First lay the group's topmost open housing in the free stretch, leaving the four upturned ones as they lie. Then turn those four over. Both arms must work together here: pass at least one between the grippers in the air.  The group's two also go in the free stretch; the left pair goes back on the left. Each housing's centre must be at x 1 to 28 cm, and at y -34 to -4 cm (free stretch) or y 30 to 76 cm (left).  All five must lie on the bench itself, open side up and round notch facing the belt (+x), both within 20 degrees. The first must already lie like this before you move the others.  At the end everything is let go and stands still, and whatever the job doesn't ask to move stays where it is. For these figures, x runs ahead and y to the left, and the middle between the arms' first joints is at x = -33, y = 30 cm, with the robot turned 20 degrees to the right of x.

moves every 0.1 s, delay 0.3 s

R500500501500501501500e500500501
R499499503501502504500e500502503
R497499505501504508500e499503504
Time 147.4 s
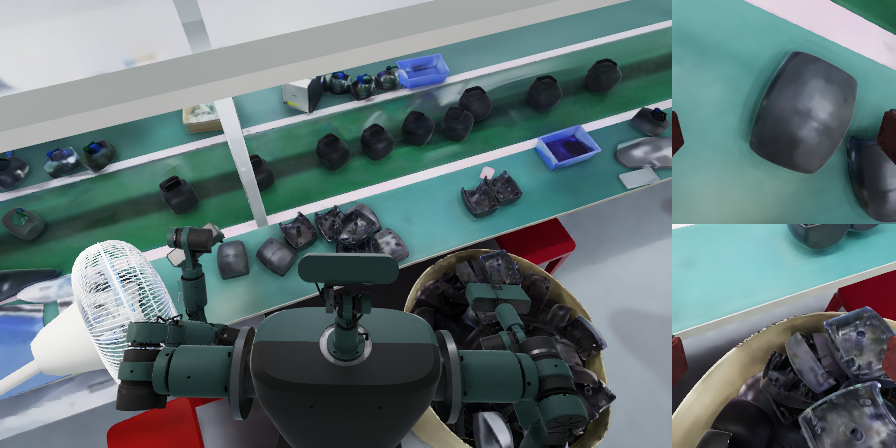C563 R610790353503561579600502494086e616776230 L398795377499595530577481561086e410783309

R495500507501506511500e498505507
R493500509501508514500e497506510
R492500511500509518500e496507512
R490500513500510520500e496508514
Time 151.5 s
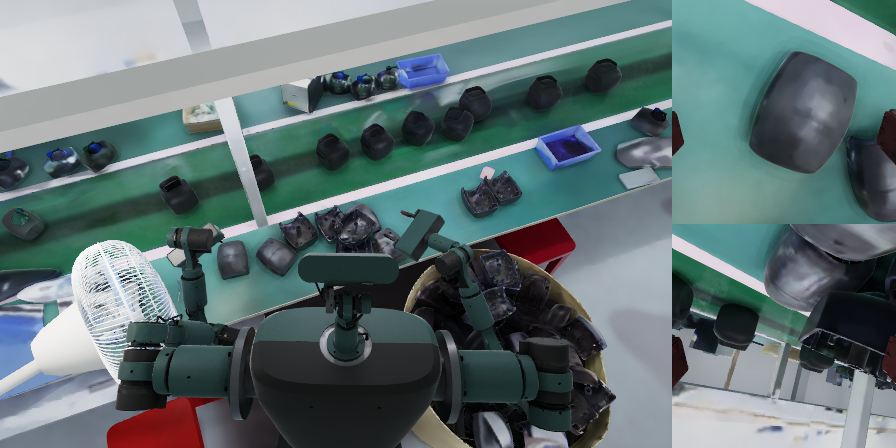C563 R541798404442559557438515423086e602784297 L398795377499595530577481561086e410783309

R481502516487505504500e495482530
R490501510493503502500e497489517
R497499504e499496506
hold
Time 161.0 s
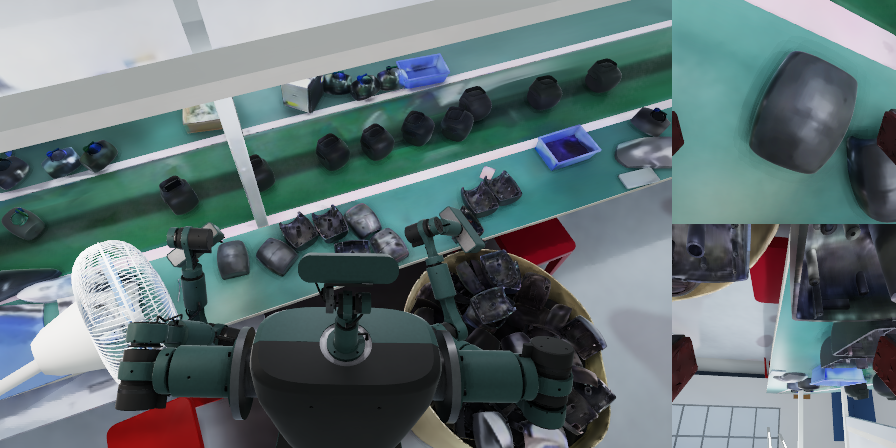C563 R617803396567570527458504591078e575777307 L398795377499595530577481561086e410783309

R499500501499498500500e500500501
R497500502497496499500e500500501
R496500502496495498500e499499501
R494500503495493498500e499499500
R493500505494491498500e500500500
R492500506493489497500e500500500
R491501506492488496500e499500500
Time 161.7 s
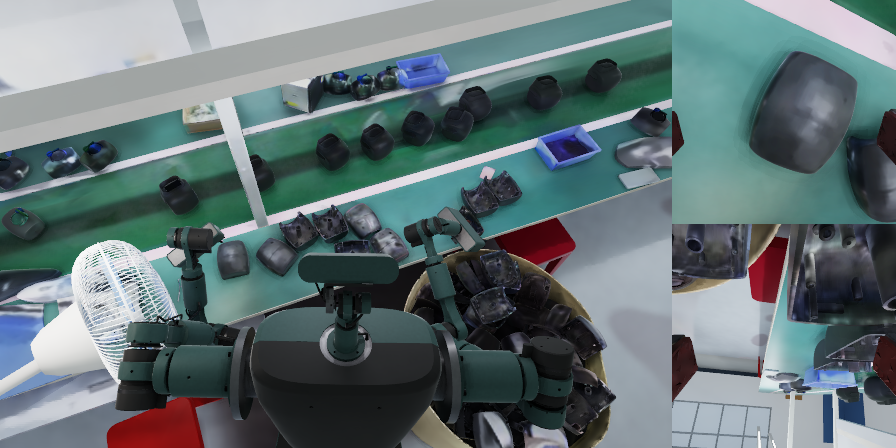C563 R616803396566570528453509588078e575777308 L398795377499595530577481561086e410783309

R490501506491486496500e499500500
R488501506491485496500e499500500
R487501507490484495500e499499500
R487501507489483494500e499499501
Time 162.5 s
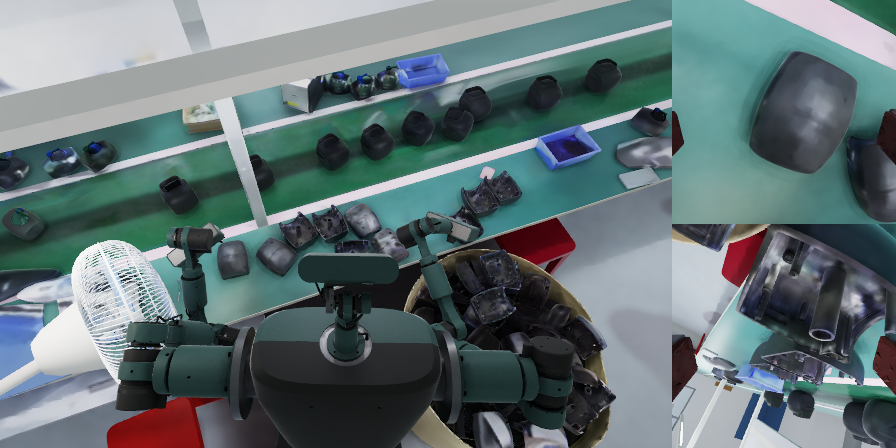C563 R607804402561570536424539552078e574776308 L398795377499595530577481561086e410783309

R482502507487478491500e499499500
R482502507487478491500e499499501
R482502507487478491500e499499501
R481502507487477490500e498499501
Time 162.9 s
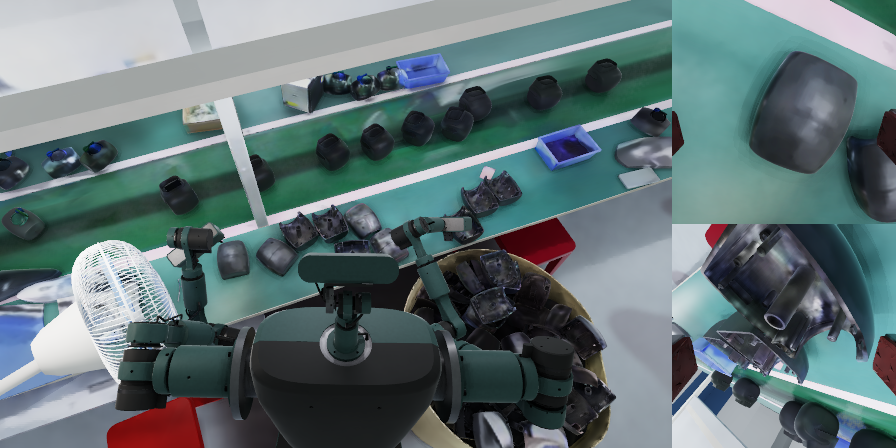C563 R600804406558570541419556518078e574776308 L398795377499595530577481561086e410783309

R480502507487476489500e498499501
R480502506487476489500e498499501
R480502506487476488500e498498501
R480503506487476488500e498498501
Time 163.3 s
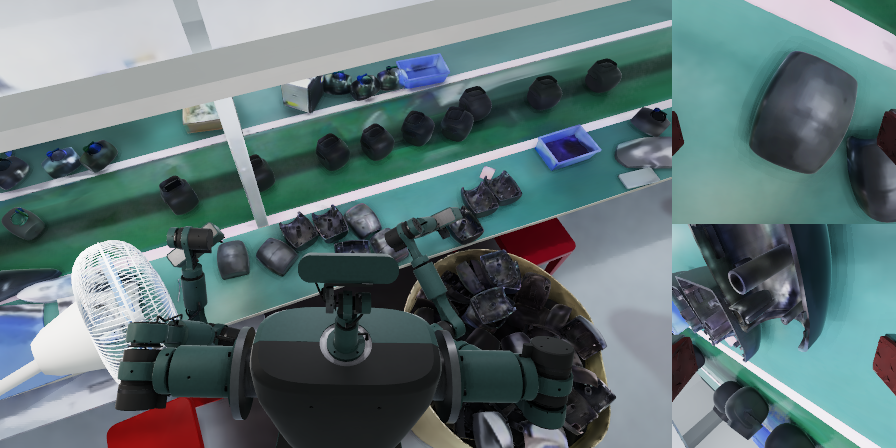C563 R592805409554571546429567478078e573775309 L398795377499595530577481561086e410783309

R480503505487476488500e499499501
R480503504488476488500e499499500
R480503504489476487500e499499500
R480503504489476487500e499499501
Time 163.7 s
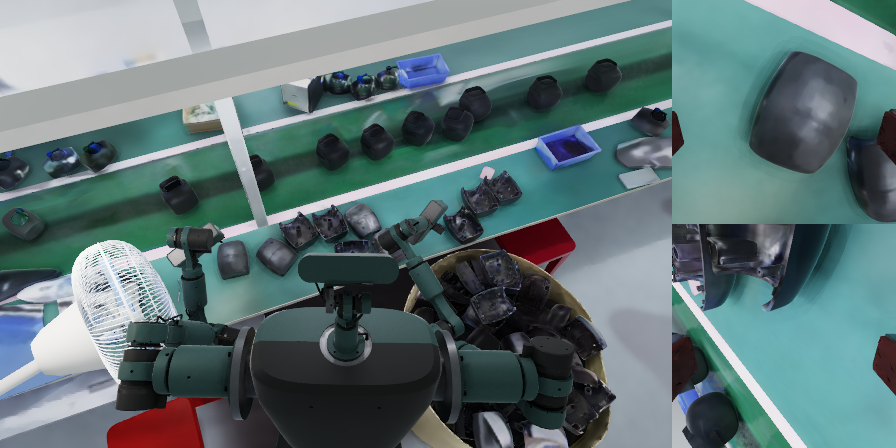C563 R583806411549572549456569443078e573775309 L398795377499595530577481561086e410783309

R481503503489476487500e498498501
R481503503489477487500e498498501
R481503502489478487500e498498502
R482503502490478488500e498499501
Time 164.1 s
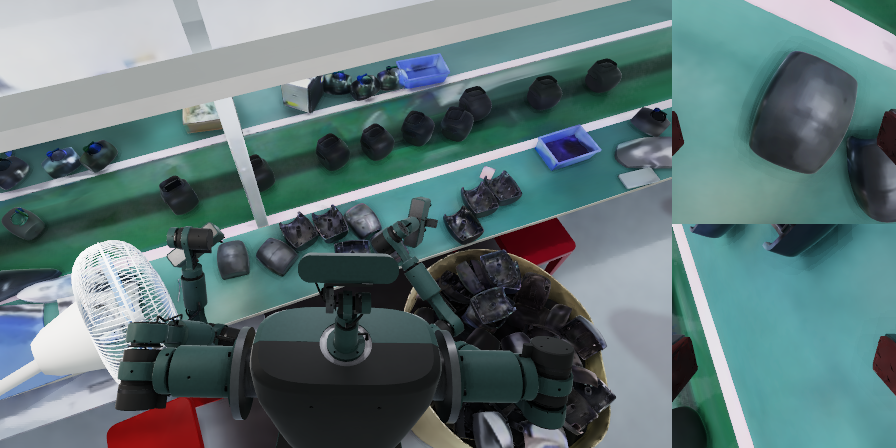C563 R576807413545572553489563423078e572774309 L398795377499595530577481561086e410783309

R482504502491478488500e499499500
R483503501492479488500e499499500
R484503501492480488500e498499500
R485503501492481488500e498499501
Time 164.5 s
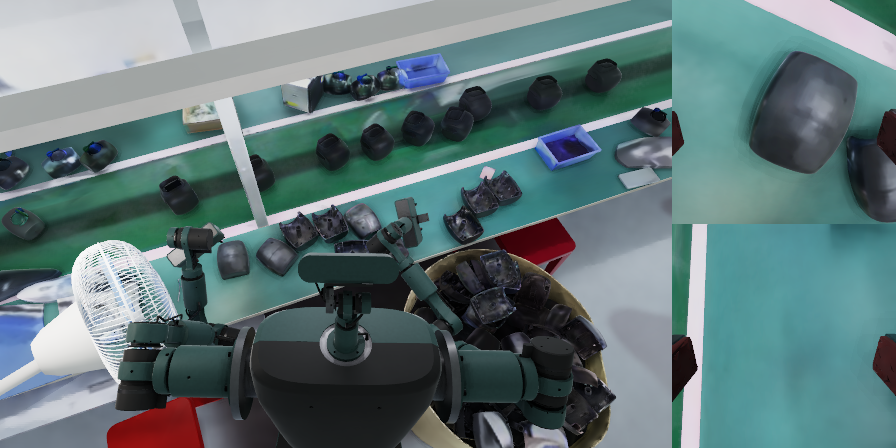C563 R568809414539573556532546417078e571774310 L398795377499595530577481561086e410783309

R485504500493482489500e499499500
R486503500493482490500e499499500
R487502500494483490500e499499500
R488502500495485491500e499499500
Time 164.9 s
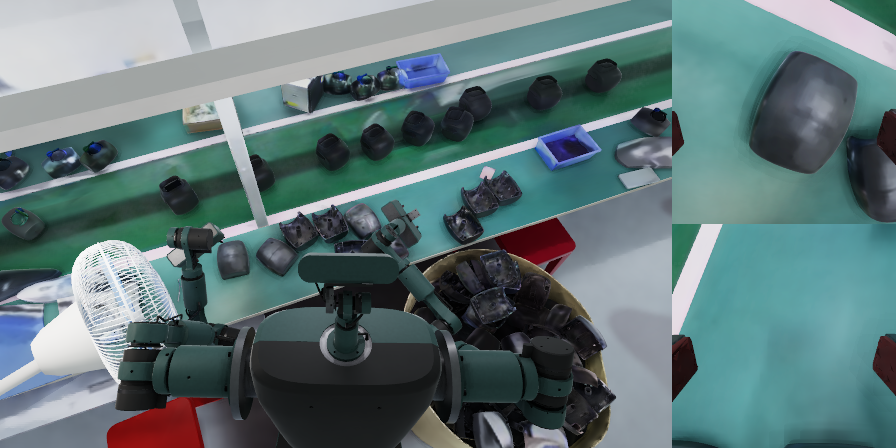C563 R562810414536573558558531425078e571773310 L398795377499595530577481561086e410783309

R489503499495487492500e499499500
R490503499495488492500e499499501
R491502500496489493500e499499500
R493501500497490494500e499500500
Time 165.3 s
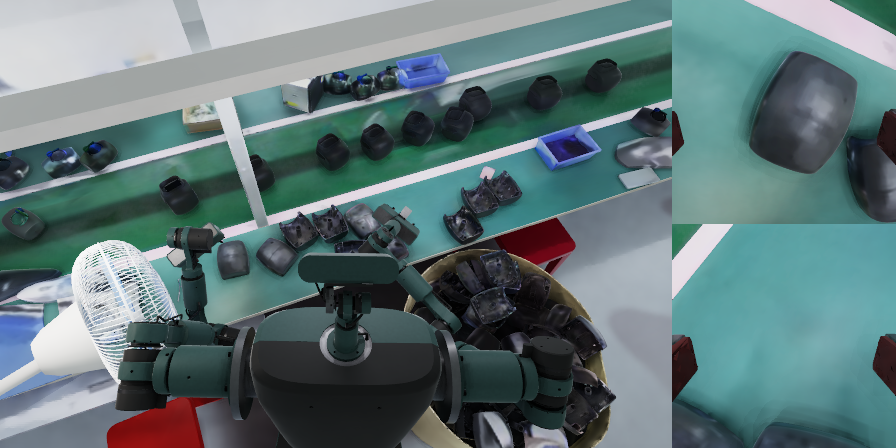C563 R556811414532574559579513441078e571773310 L398795377499595530577481561086e410783309

R494501499498492495500e500500499
R495501500498494497500e500500500
R496501500498495498500e500500500
R498501500499497498500e500500500
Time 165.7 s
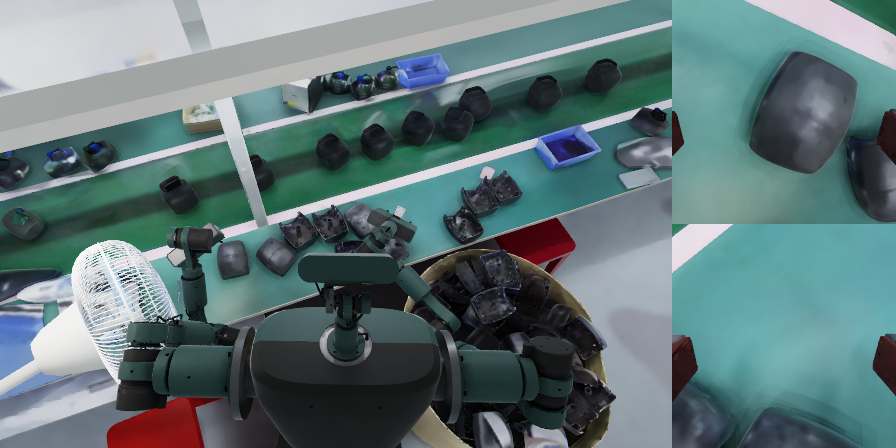C563 R554812414531574560587503451078e570773310 L398795377499595530577481561086e410783309

Re500500500
hold
hold
hold
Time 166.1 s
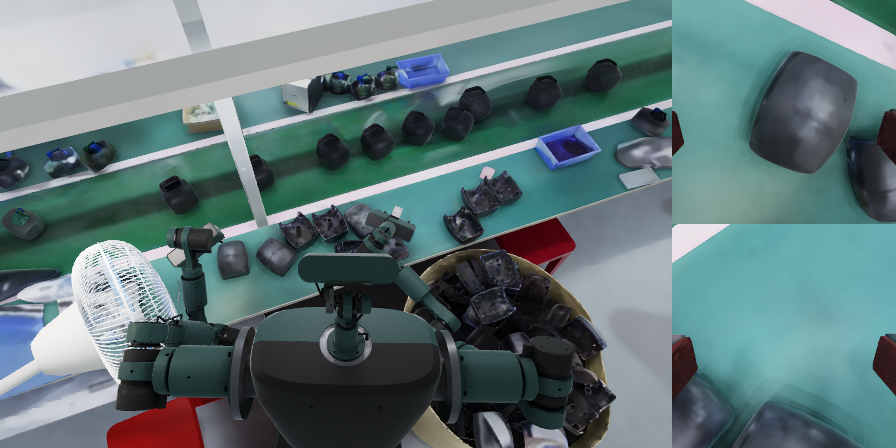C563 R552813414530574560590500456078e570773310 L398795377499595530577481561086e410783309

hold
R499506499500499500474
R499512499500499500474
R500515499500499500487
R499514499500498500500
R499514499
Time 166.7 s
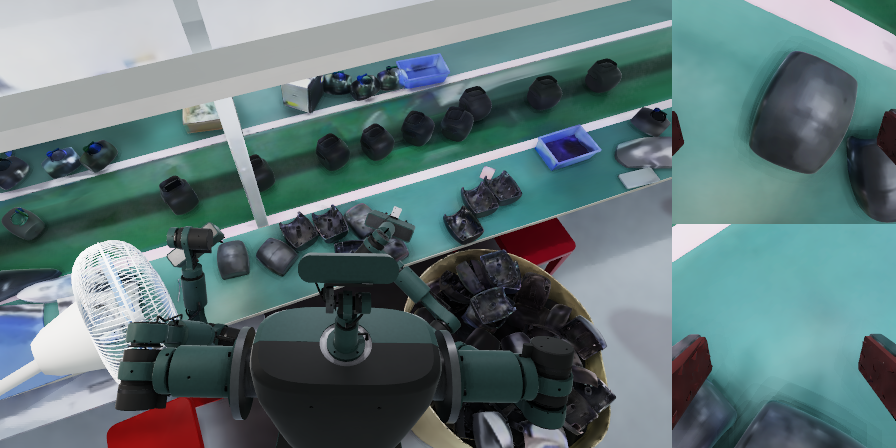C563 R551814414529574560590500457060e570773310 L398795377499595530577481561086e410783309

R500514499500498500500
R500510499
R500510497
R499512496
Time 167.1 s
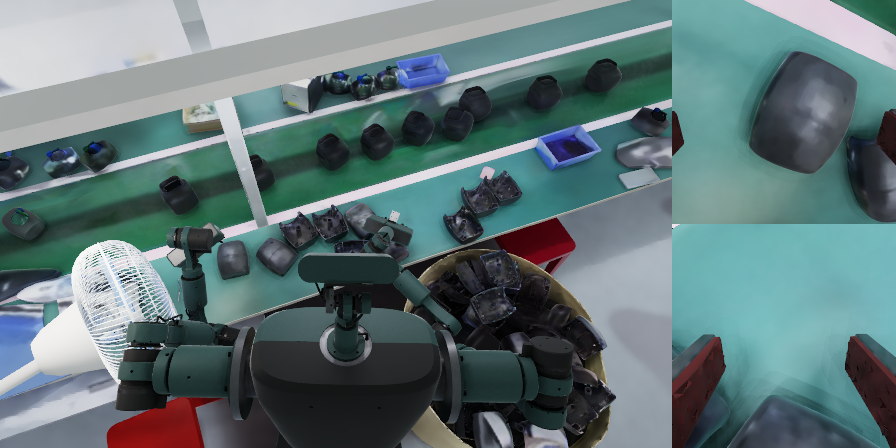C563 R551820414527574561592500460052e571774308 L398795377499595530577481561086e410783309

R499509497
R499503493
R499500488500502500500
R500501486
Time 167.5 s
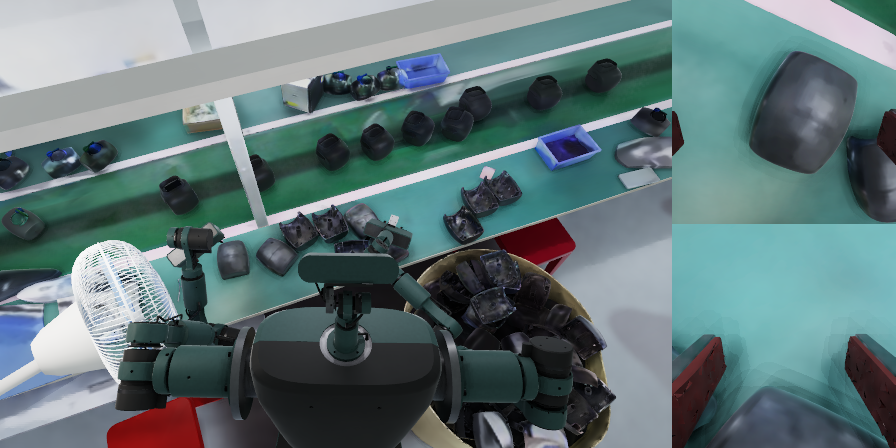C563 R550825412527575561592499460052e571775306 L398795377499595530577481561086e410783309

R500501489
R502500490500502500500
R504501489500504500500
R504501488499504500500
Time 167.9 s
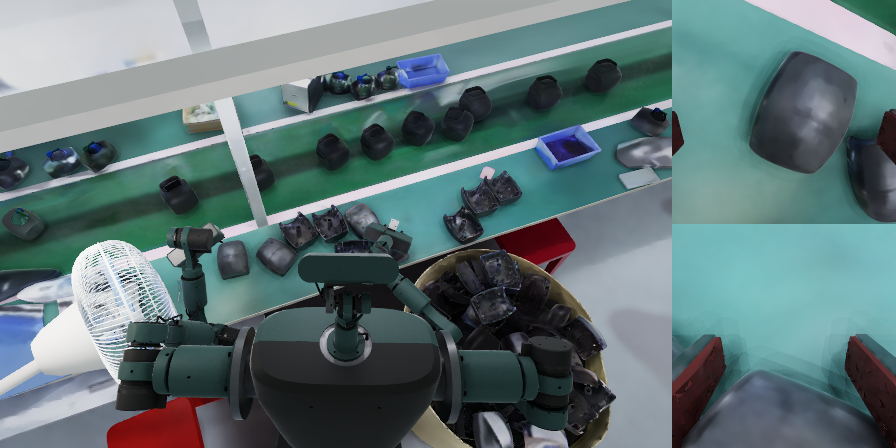C563 R550824408528574561591500459052e571777303 L398795377499595530577481561086e410783309

R504501489
R505501489500503500500
R505501488500504500500e496503489
R504500488500503500500
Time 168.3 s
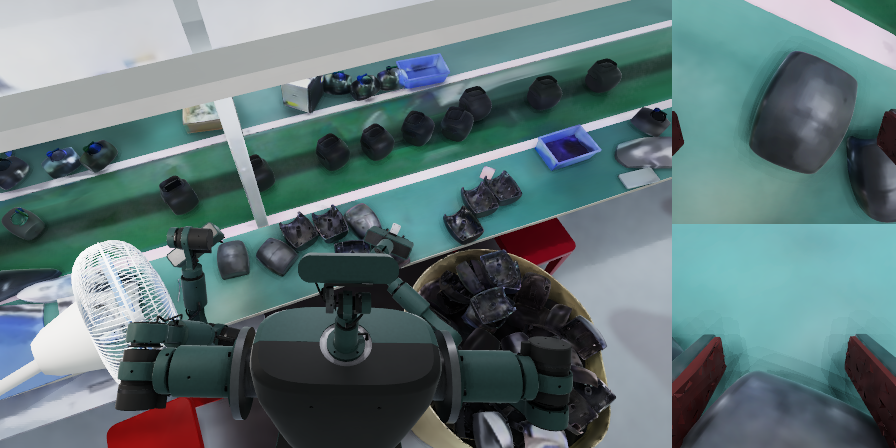C563 R552824404531574560589500455052e571778300 L398795377499595530577481561086e410783309

R503501488500503500500
R504498497
R504494505
R503490505
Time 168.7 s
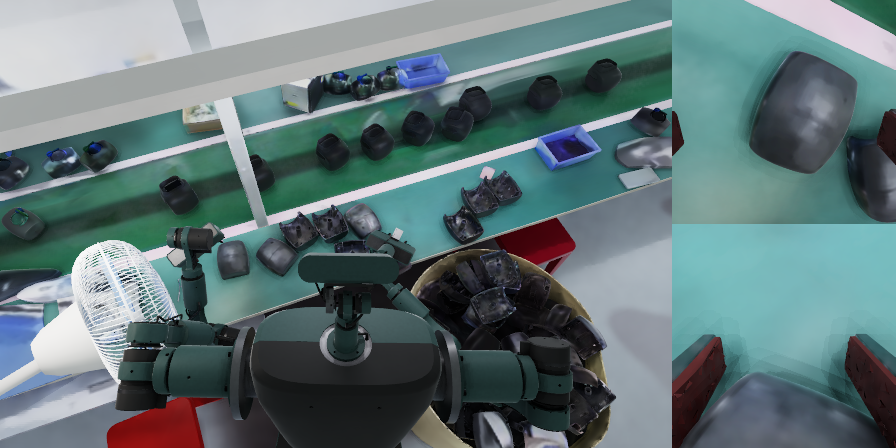C563 R554824399534574558587500450052e570779297 L398795377499595530577481561086e410783309

R501487501
R500486500
R500486500
R500486499
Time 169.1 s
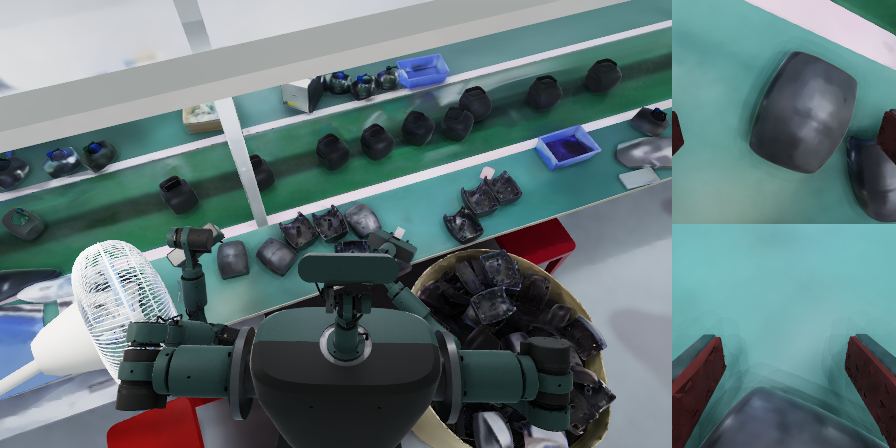C563 R555821400534574558586499450052e570779297 L398795377499595530577481561086e410783309

R499488499
R500489496500500500514
R501489493500500500514
R501490491500500500505
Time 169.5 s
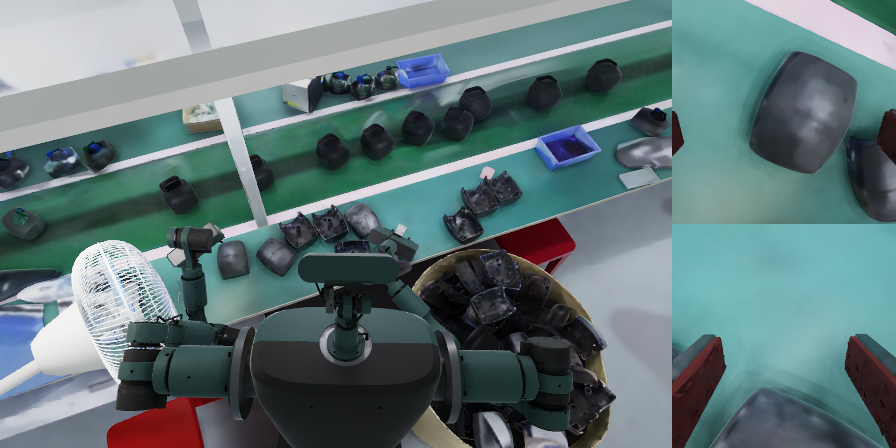C563 R555815400534574558586499450052e569778297 L398795377499595530577481561086e410783309

R500495494
R500499498
hold
hold
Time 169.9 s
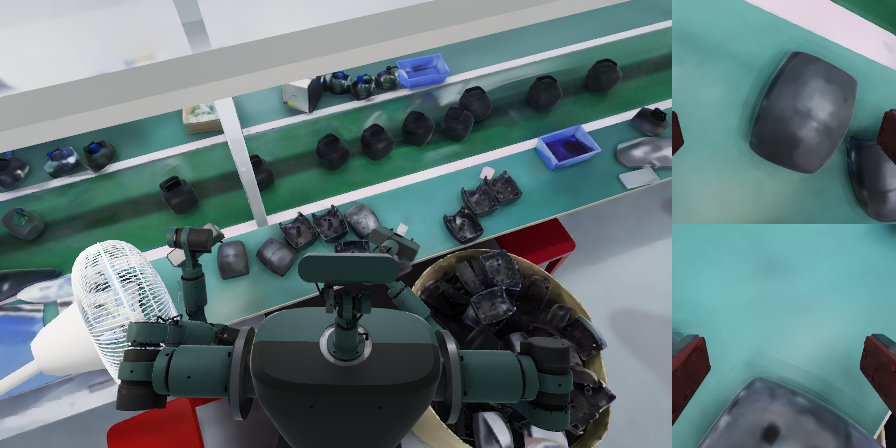C563 R555811397534574558586500450066e569779296 L398795377499595530577481561086e410783309

hold
R502502500e502501499
R506506502502499501500e507505494
R512510503505498503500e515510487
R519514502507497503500e523514479
R524516500509496503500e528516473
R527515497510494503500e534516467
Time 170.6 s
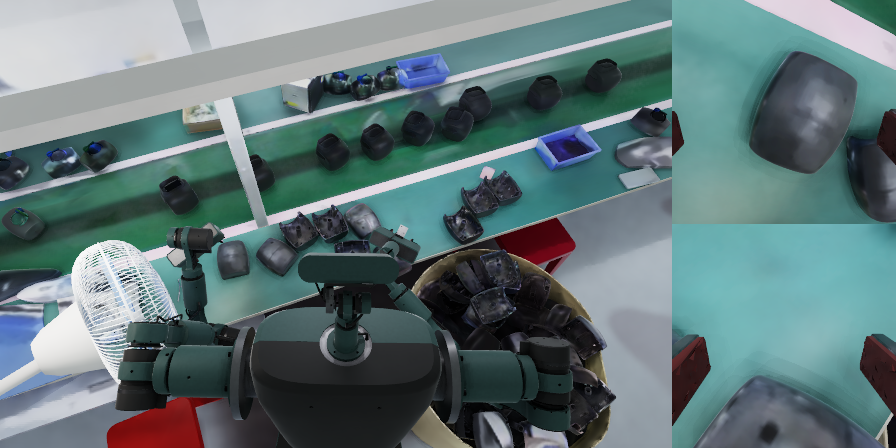C563 R556813397532573560587502451066e571780293 L398795377499595530577481561086e410783309

R528512492511493503500e538514461
R526508487512491503500e542511456
R522502482512489503500e544506453
R517496477512487503500e545501452
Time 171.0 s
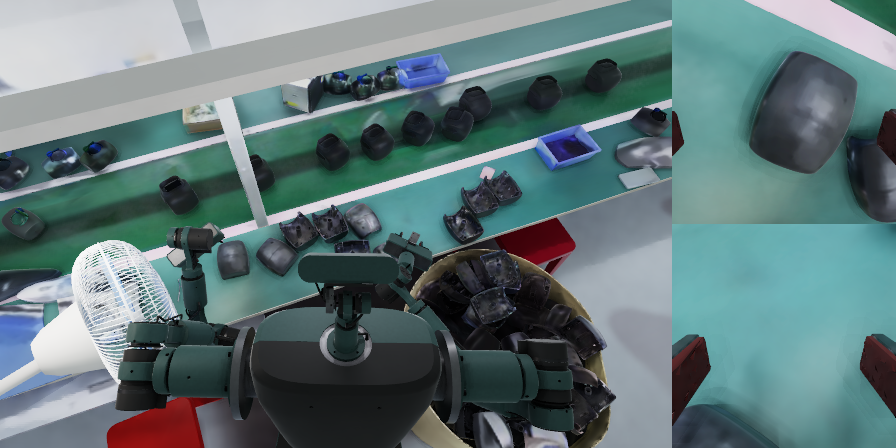C563 R566819397524565572590513459066e583786281 L398795377499595530577481561086e410783309

R511491472511485502500e545495451
R505487468510484502500e543490454
R499484466509484503500e541486457
R494483465507484503500e537483462
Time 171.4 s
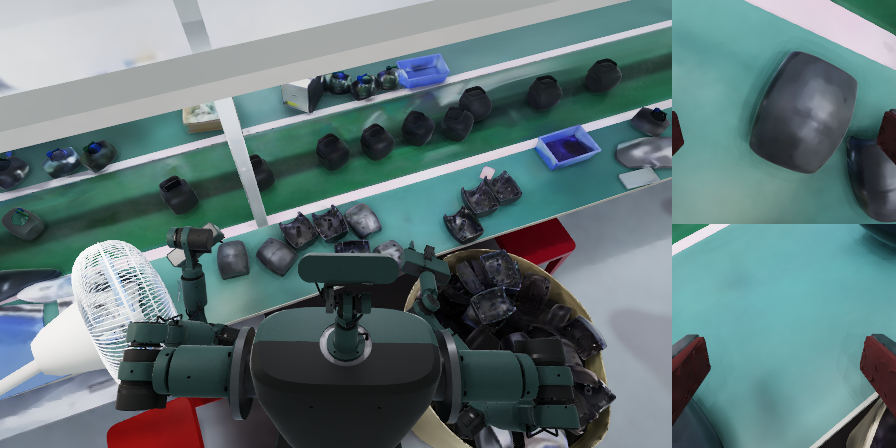C563 R573818389507551585595523478066e601788262 L398795377499595530577481561086e410783309

R491483466506485502500e532483468
R491484470505487502500e526484475
R492488477503490501500e519487482
R495493486501494501500e511492490
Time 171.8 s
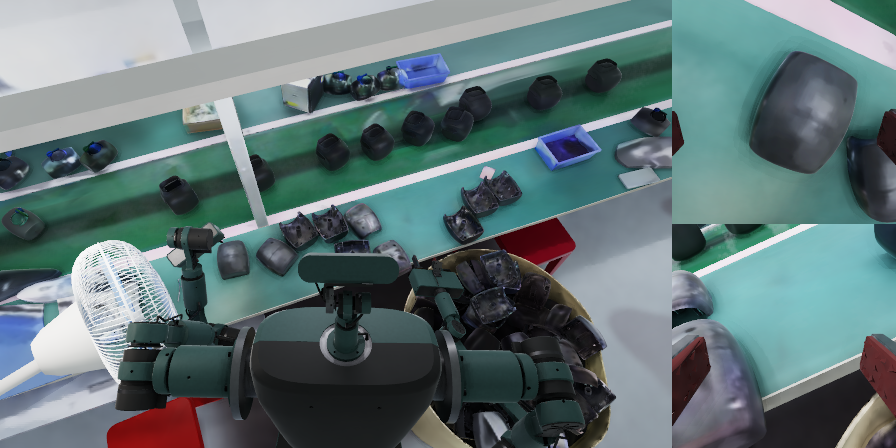C563 R571810373482539590596529507066e617782244 L398795377499595530577481561086e410783309

R498497495e504497497
hold
hold
hold
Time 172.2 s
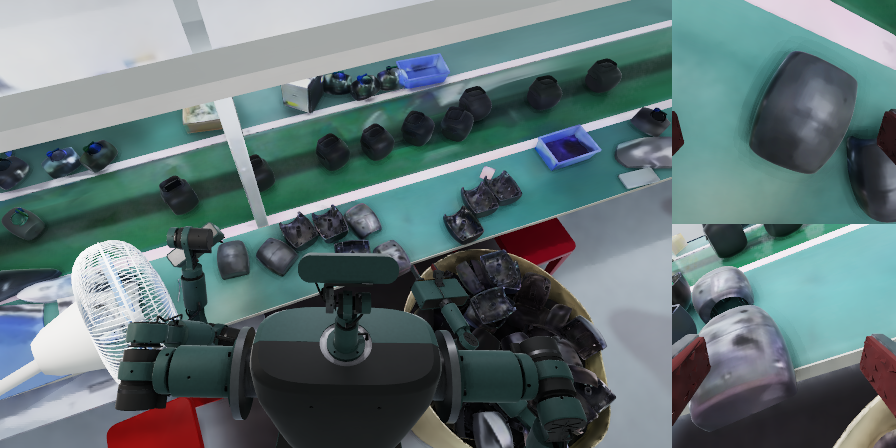C563 R568806367472536589594530517066e623778238 L398795377499595530577481561086e410783309

hold
R498503500500500501500e497501499
R492509499498499506500e494502498
R485517497495498512500e492502499
R480522496493497518500e489503499
R477523495491497523500e486504499
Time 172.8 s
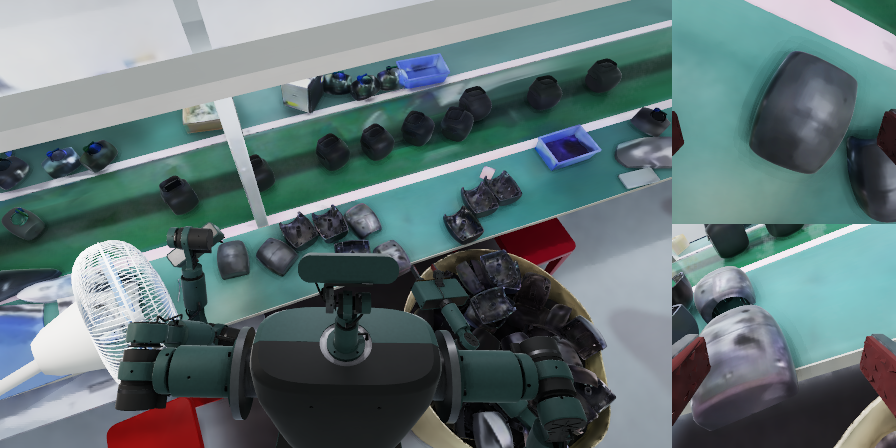C563 R567808367470536589593533518066e622778238 L398795377499595530577481561086e410783309

R476522494491498528500e484504500
R478518494491500531500e483504500
R483514495492502533500e482504500
R489509498493504534500e480504500
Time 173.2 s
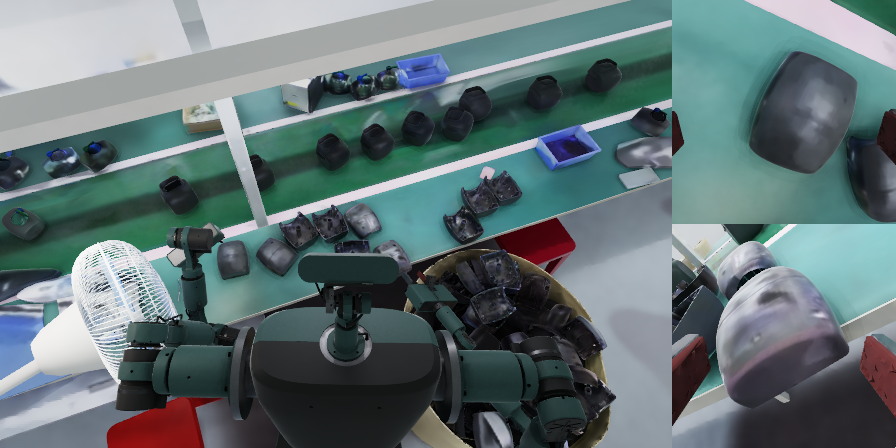C563 R558817365455533583576564516066e617779237 L398795377499595530577481561086e410783309

R496505499494506533500e481504500
R502502499495507530500e483503500
R507501500496507527500e484502500
R509500500498507522500e486502501
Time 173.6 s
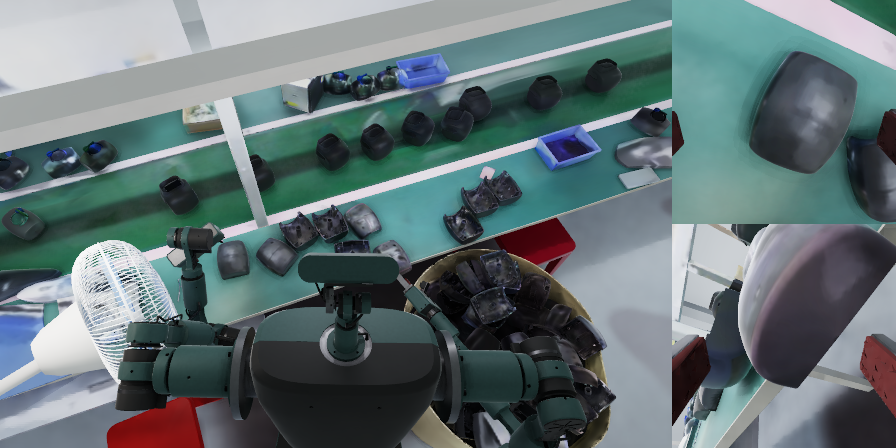C563 R553821363447516583536593505066e610781237 L398795377499595530577481561086e410783309

R509499500499506516500e490501500
R506500500499504510500e494501500
R503500500500501504500e498500500
hold
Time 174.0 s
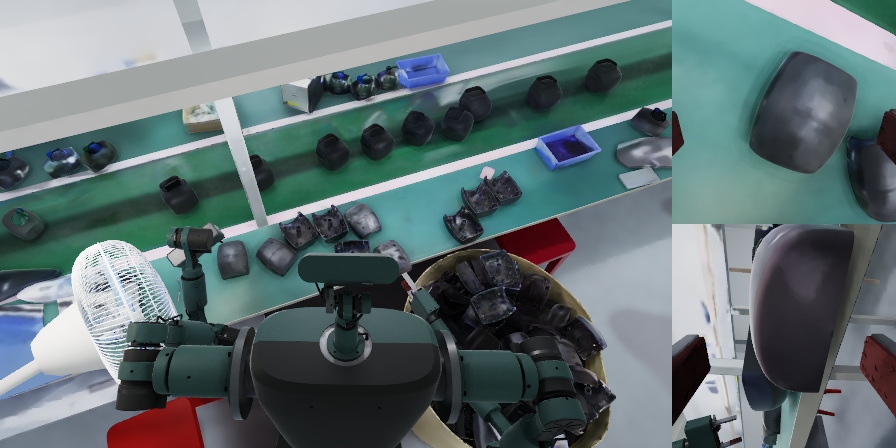C563 R556821363452502588504600500066e604782238 L398795377499595530577481561086e410783309

hold
hold
hold
R499503504500499500500
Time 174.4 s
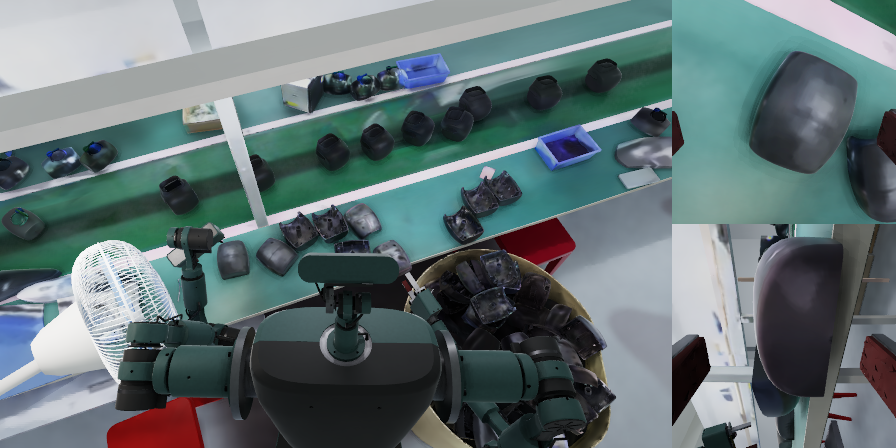C563 R557821363453500588501600500066e603782238 L398795377499595530577481561086e410783309

R498506508500498500500
R496504511
R494501513
R493500513
R493500512
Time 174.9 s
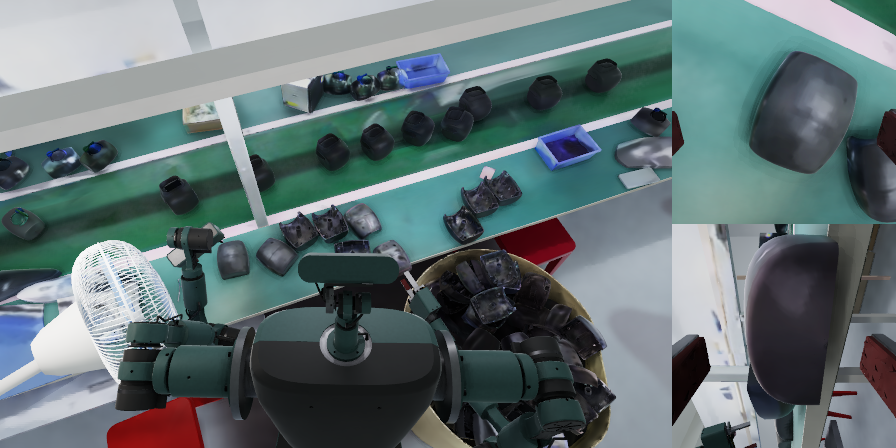C563 R556823365452500588500600500066e603783241 L398795377499595530577481561086e410783309

R494500510
R497500505500500500460
R500500501500500500460
R500500500500500500460
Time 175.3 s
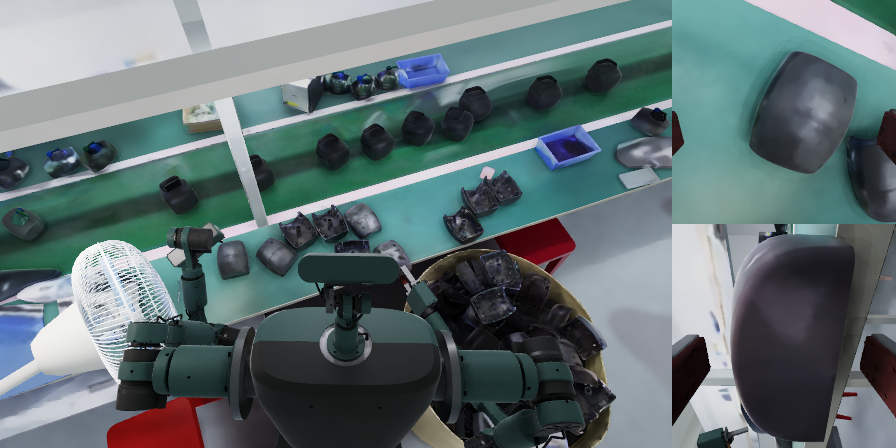C563 R553823371452500588500600500066e602785245 L398795377499595530577481561086e410783309

R500500500500500500460
R500500500500500500460
R500500500500500500460
R500494500
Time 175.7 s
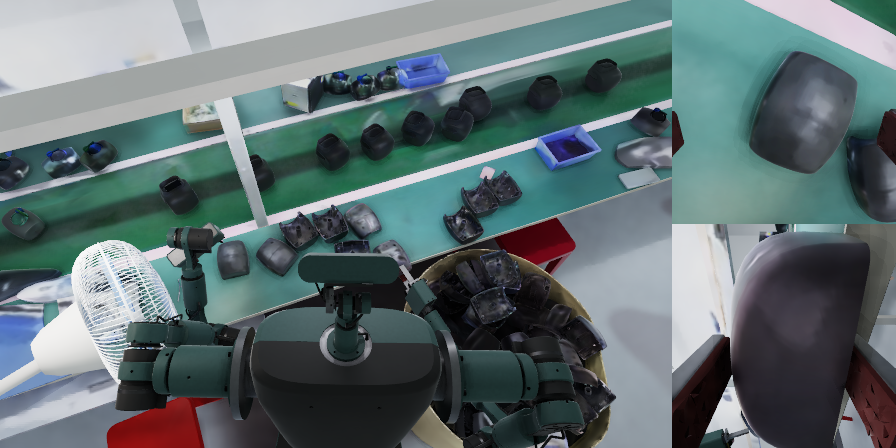C563 R553823371452500588500600500044e602785246 L398795377499595530577481561086e410783309

R500488500
R500486499
R500488500
R500489504
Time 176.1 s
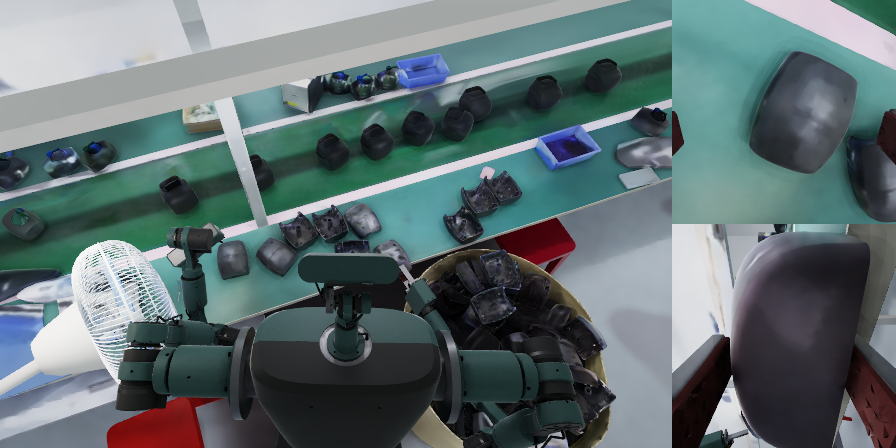C563 R553821371452500588500600500044e602785245 L398795377499595530577481561086e410783309

R500489508
R501490510
R501489510
R501489510
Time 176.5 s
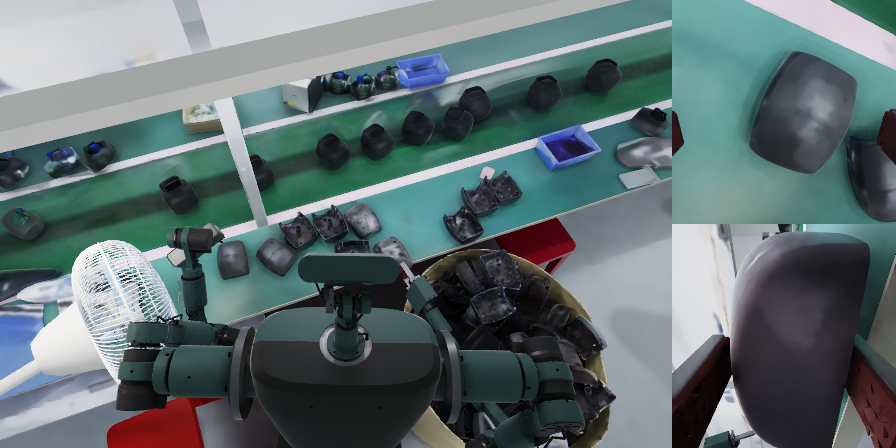C563 R553816373452501588500600499044e603784244 L398795377499595530577481561086e410783309

R500489510
R500490510
R501494506
R501497502489499519490
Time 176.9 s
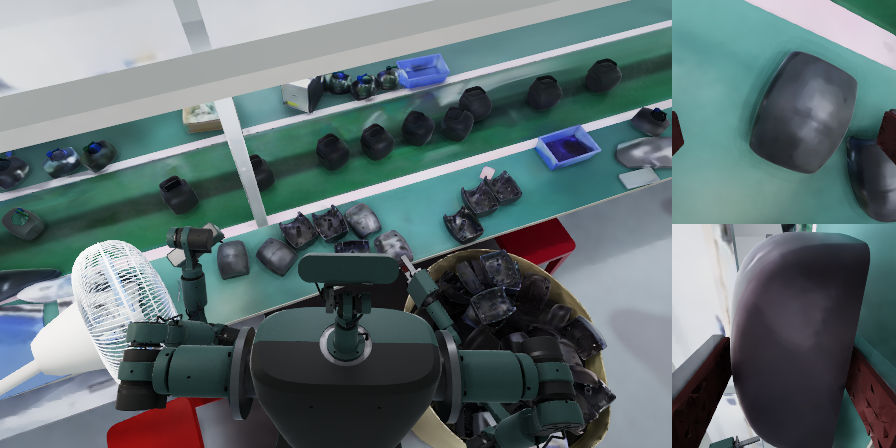C563 R553813377452501588500600499044e604785246 L398795377499595530577481561086e410783309

R500499500478499538490
R500499500475500543490
R500500500475500544490
R500500500475500544490
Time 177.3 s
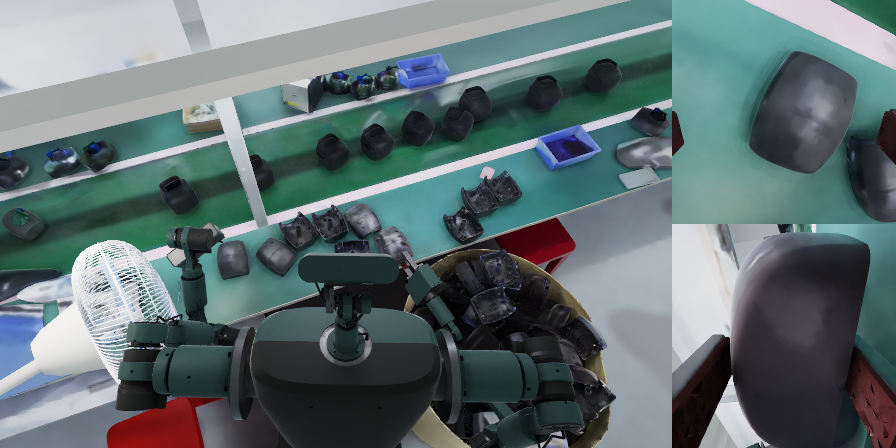C563 R554811379451501587480597488044e607785248 L398795377499595530577481561086e410783309

R500500500475500543490
R500499500475500543490
R500499500475500543490
R500499500475500543490
